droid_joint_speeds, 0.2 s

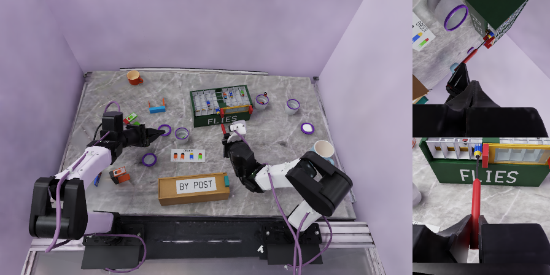R joints 44 93 27 50 31 9, 338 -91 103, 95 21 -24, 21 -98 0, 12. L joints -4 77 38 -3 33 -98, 332 159 161, 59 -59 -55, 71 6 70, 0. Camera -164 16 965, 51 -3 -86, -1 -100 2

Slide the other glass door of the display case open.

[0.01, -0.03, -0.03, -0.01, 0.01, 0.00, 1.00, 0.00, 0.00, 0.00, 0.00, 0.00, 0.00, 1.00]
